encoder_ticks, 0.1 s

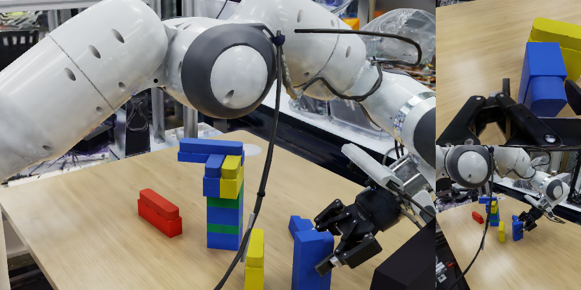R joints -2 56 -4 -65 13 68 7, 521 7 84, -78 22 -59, 27 96 0, 64. Camera 17 -595 597, 44 82 -38, 88 -47 0
2029,2682,2001,1310,2194,2819,2132,64

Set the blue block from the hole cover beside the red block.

2027,2682,2004,1310,2193,2814,2134,64
